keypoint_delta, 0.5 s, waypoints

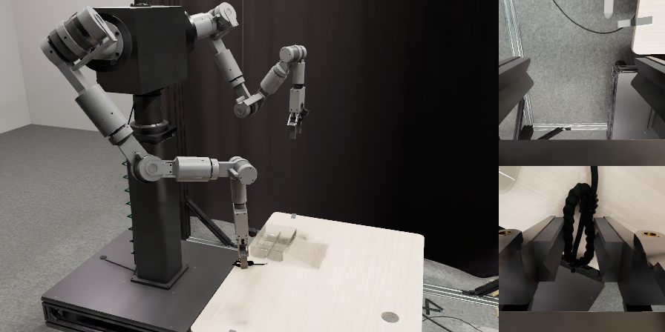R -20 844 1372, 5 100 1, 10 0 -99, 23. L 196 564 1921, -2 100 0, -35 -1 -94, 74. Camera 860, 0 34 94, 100 0 0

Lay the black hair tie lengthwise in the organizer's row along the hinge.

R497443500501499495500499504
